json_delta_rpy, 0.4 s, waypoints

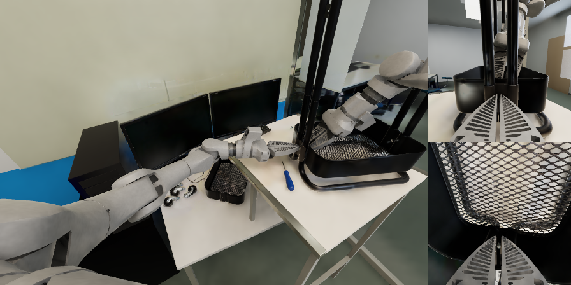R 642 -176 107, 9 51 -86, -95 -21 -22, 9. L 639 -131 105, 22 -97 -7, -98 -22 0, 3. Base. Head 13 36. Camera 46 35 547, 79 22 -58, 20 -98 -9

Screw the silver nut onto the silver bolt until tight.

{"right": {"position": {"x": -0.1, "y": -1.8, "z": -4.2}, "rotation": {"roll": 1.1, "pitch": -3.3, "yaw": -0.2}, "grip": 0.10}, "left": {"grip": 0.03}, "head": {"pan": 0.1, "tilt": 0.1}}
